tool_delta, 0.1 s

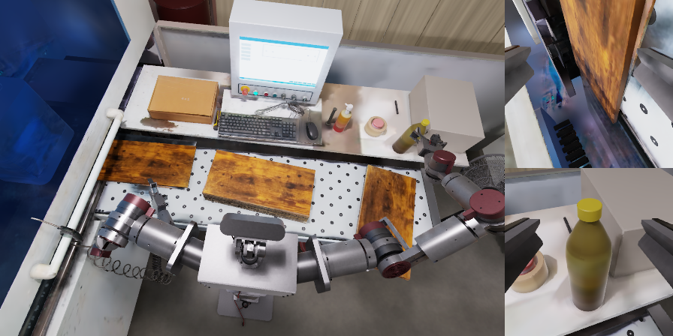R 817 983 707, 41 37 83, 90 0 -44, 71. L -515 1294 568, -52 31 79, -14 89 -44, 70. Camera 1379, 2 89 46, 100 -2 0

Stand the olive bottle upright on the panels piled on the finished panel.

R500500505499500500501 L500500500500500500499
